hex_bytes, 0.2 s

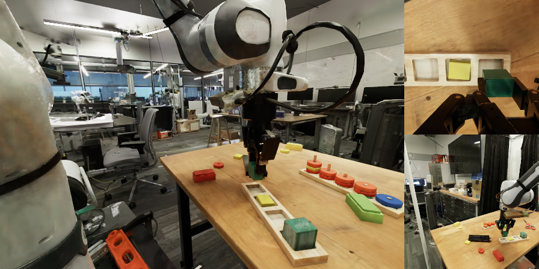R 126 162 371, 0 100 0, -13 0 99, 32. Camera 237, -1 21 98, 100 3 0

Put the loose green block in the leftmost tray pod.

7EB801882800800800FFD
